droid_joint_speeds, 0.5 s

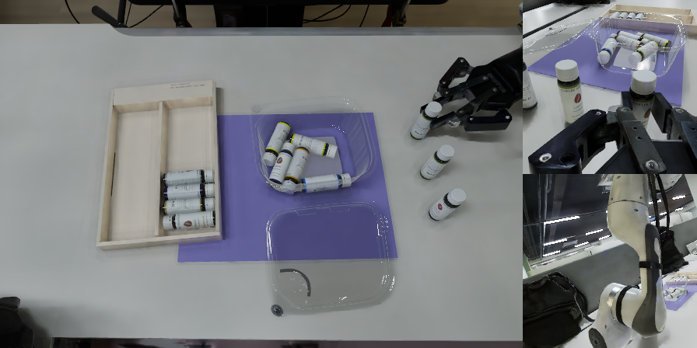R joints 41 56 7 -98 -64 91 -22, 490 192 53, 34 -90 -28, -94 -35 -1, 22. Camera 836 -81 553, -44 0 -90, 1 100 -1

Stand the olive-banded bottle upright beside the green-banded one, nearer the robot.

[0.03, 0.00, -0.03, -0.01, 0.02, 0.02, -0.01, 1.00]
